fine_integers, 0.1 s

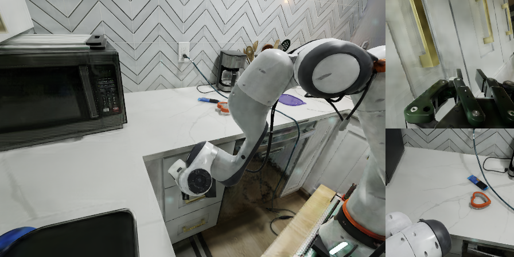R 541 242 -188, 57 -31 -76, -62 44 -65, 29. Camera 87 610 477, 63 -56 -54, -63 -78 6
54149,24157,-18806,-12407,23207,-8078,2862

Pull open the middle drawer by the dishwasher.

51730,22206,-22688,-13859,23624,-9042,2880
